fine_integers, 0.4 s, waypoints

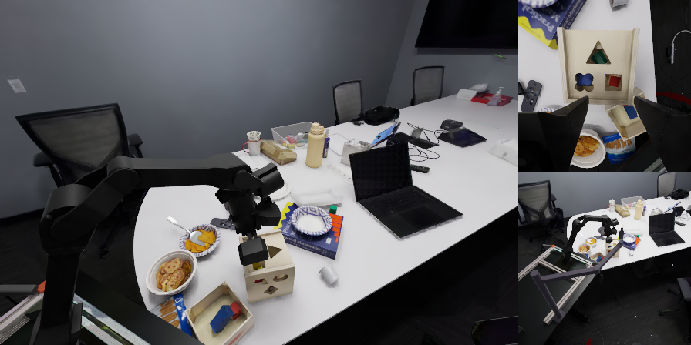R 353 -231 205, 9 -8 -99, -80 -60 -3, 60. Camera 32 -416 667, 76 37 -54, 41 -91 -4
35287,-23103,20521,27757,-14007,1756,5954

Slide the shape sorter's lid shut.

35788,-22548,23284,28075,-14109,38,7021
